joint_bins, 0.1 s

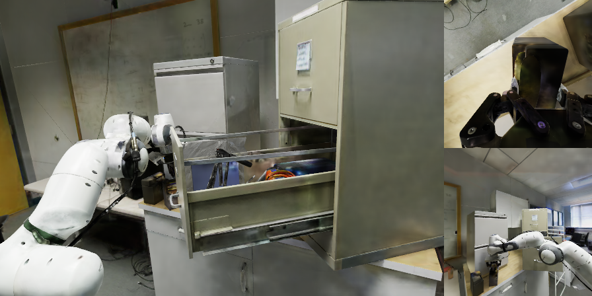R joints 22 47 4 -57 -9 109 54, 730 307 112, 13 -4 -99, 45 89 2, 58. Camera -181 -571 569, 81 54 -23, 54 -84 -6

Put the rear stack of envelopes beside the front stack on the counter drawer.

128 134 128 140 128 122 127 63
